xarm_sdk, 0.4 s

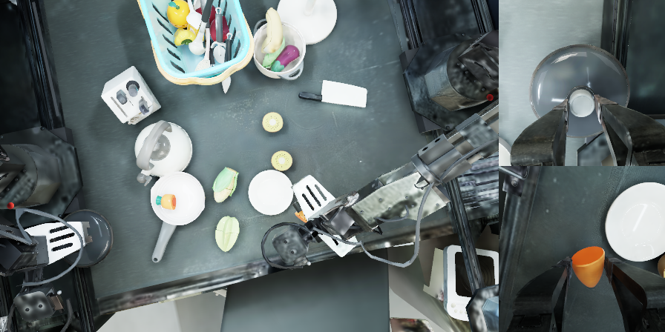R -209 -82 59, -9 24 -97, 93 36 0, 31. L -151 371 94, -17 -2 -99, -6 100 -1, 25. Camera -118 20 727, 5 -2 -100, -22 -97 0
right.set_servo_cartesian([-209.0, -81.7, 58.8, 179.8, -14.9, 111.1])
right.set_gripper_position(377)
left.set_servo_cartesian([-151.5, 370.7, 93.9, -179.7, -9.9, -176.8])
left.set_gripper_position(311)

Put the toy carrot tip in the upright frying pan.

right.set_servo_cartesian([-150.0, 36.4, 91.3, 177.4, -17.3, 102.7])
right.set_gripper_position(232)
left.set_servo_cartesian([-151.6, 370.6, 93.9, -179.7, -9.9, -176.8])
left.set_gripper_position(156)
